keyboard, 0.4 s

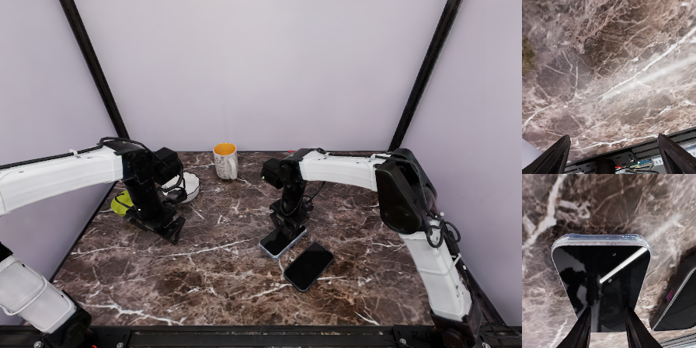R 70 619 459, -9 99 -12, 69 -2 -72, 38. L -265 539 397, -1 100 -1, 90 1 -44, 94. Camera 654, 0 65 76, 100 0 0

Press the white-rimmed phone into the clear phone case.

R> f6 x1
